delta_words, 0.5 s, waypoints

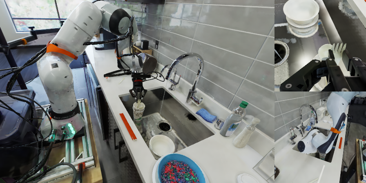R 43 594 769, 9 64 -76, -99 -5 -16, 22. Camera 774, 3 55 83, 100 -5 0

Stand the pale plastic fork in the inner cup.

R right 9 down 16 away 5 tipaway 1 ccw 1 tipright 3 close 22
